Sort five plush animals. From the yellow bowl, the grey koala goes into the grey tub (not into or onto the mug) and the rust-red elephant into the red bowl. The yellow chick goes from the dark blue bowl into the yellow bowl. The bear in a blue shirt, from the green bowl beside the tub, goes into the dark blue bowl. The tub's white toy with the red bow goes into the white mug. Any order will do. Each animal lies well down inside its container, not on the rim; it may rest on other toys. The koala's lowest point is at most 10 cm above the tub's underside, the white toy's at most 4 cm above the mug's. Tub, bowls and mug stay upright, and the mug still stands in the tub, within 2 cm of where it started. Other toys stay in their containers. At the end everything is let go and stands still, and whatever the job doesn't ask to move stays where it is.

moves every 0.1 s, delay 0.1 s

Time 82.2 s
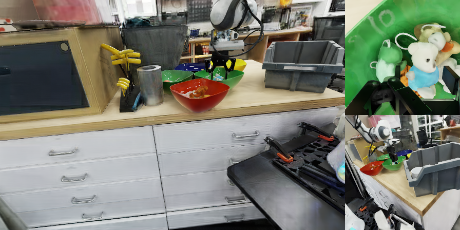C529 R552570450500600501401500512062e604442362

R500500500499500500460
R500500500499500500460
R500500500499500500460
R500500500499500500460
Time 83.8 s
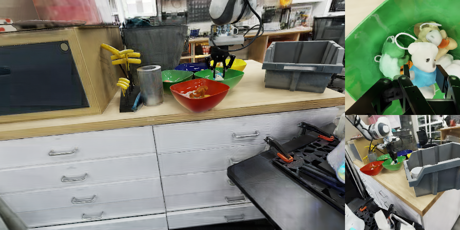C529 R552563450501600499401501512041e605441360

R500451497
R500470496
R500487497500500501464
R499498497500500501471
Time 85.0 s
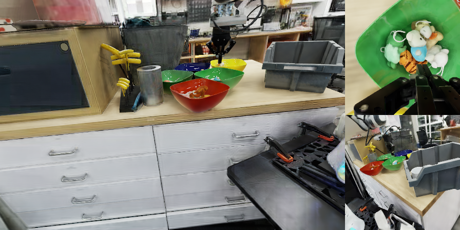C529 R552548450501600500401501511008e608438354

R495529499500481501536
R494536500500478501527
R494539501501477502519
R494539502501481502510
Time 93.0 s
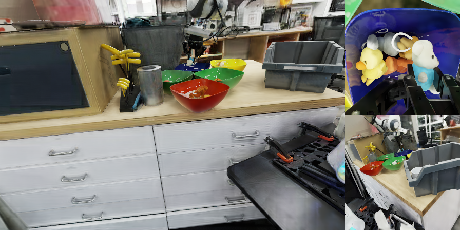C529 R522555495476596513410473533030e593460384

R490521512503510503490
R491516511503508502490
R492513509503506501490
R493511508503505501490
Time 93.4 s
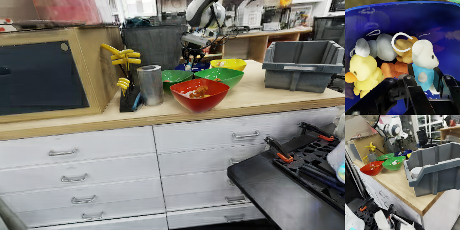C529 R520562497475596515413471539030e591464387

R493510507503504500490
R494510507503504500490
R494510506502504500490
R494510506502504500490
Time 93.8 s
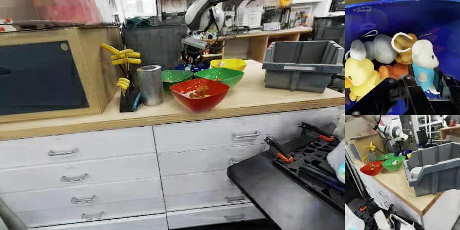C529 R519565498474595516413470539030e590466388

R494508506502504500490
R494506506503504500518
R495505505503503500518
R496504505503503499518
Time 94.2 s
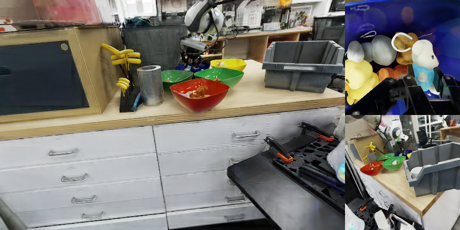C529 R519567498474595516413470540033e589467388

R497503504502503499511
R496501504502503499500
R497500504502503500500
R497500504502503500500
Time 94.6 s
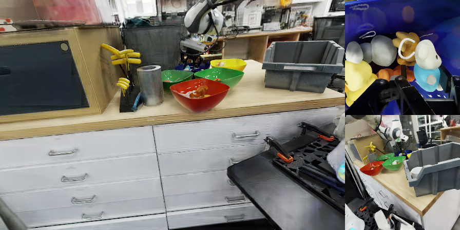C529 R518567499475595516414470540048e589468389

R498501502
hold
hold
hold
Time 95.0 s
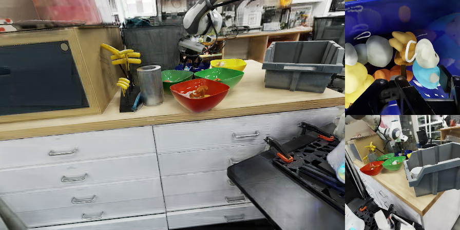C529 R517567499475595518415469542048e588468388

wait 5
R504487498
R508474496
R513462496499506499500
R518453495498513499500
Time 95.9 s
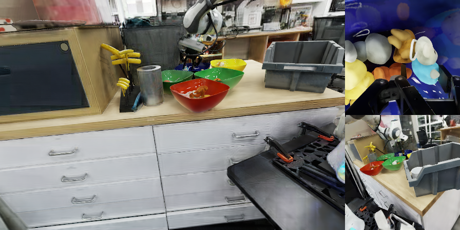C529 R518565500475595520415468542048e588467388

R528459495496519498519
R535468496495522498519
R544481498494521498516
R550490499494519497507
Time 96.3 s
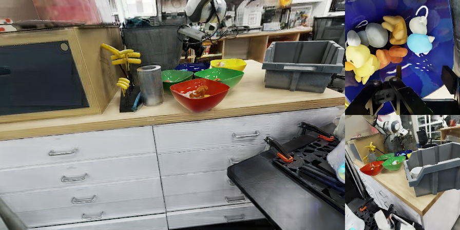C529 R524553503477595523425468558063e590462385

R549496499495517497500
R549498499495517498500
R549498499494518498500
R543498496494515499500
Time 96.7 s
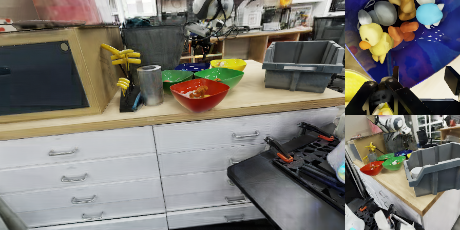C529 R537552507483596524437471572067e592461384

R544498497495515499500
R544499497495515499500
R543499497495515499500
R531499493495511499500
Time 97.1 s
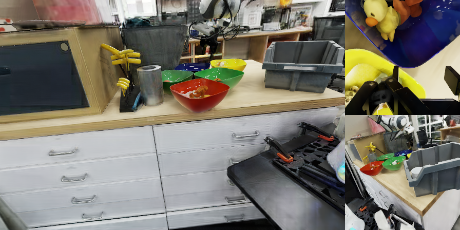C529 R550552510487596524450473582067e594460384

R526500492495510500500
R523500492495510500500
R522501492495510500500
R521501493495509500500
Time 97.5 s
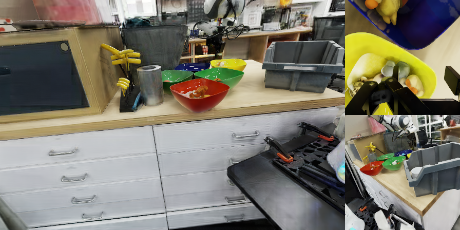C529 R557553512490597524460475588067e595460385

R518501493496507500500
R513501492496505500500
R511501492496505500500
R511502492496505500500
